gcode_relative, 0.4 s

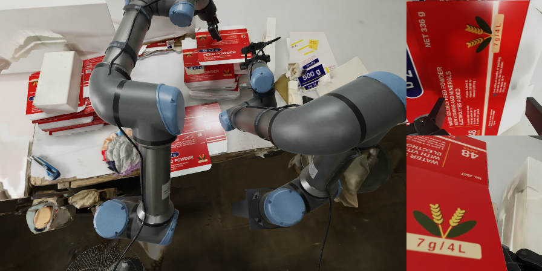R 636 -275 141, 77 -12 -62, 9 -95 30, 3. L 733 -126 203, 2 -43 -90, 100 5 0, 87. Camera 6 -18 979, 32 -2 -95, -6 -100 0

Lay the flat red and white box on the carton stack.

T1 G91 G1 X-3.4 Y10.7 Z-0.7 A-0.1 B0.0 C0.1 S44.4
T2 G91 G1 X5.3 Y6.5 Z-10.6
